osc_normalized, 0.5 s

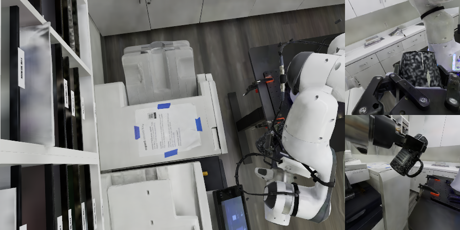R 235 155 290, -43 -89 -16, -84 46 -29, 75. Camera 689 196 1225, -4 -19 -98, -98 20 0

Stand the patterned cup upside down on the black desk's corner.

[-0.276, 0.108, -0.149, -0.164, 0.297, -0.143, 0.20]
